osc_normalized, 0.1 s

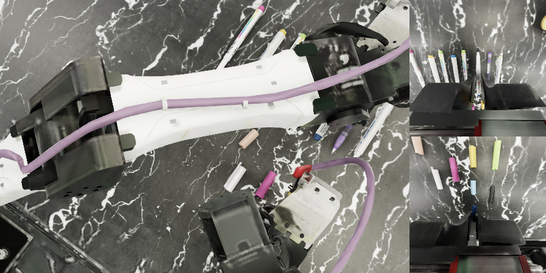R 200 -62 33, 39 1 -92, 2 -100 -1, 10. L 450 -39 44, 52 -3 -85, 2 -100 5, 9. Camera 178 -4 760, 15 12 -98, 58 -82 -2

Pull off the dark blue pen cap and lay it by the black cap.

[0.001, -0.002, 0.003, 0.000, 0.000, 0.000, 1.00, 0.000, 0.000, 0.000, 0.000, 0.000, 0.000, 1.00]
